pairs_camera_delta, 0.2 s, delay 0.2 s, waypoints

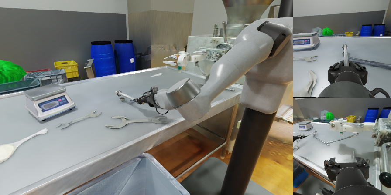R 735 -276 1171, -72 38 58, 46 -36 81, 89. L -80 14 1031, -63 2 78, 74 -28 61, 20. Camera 506, -1 -91 -41

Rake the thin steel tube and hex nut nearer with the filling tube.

L: position x=-2 y=-10 z=-2 rotation rx=+0.2 ry=-0.1 rz=+0.3 grip=-20
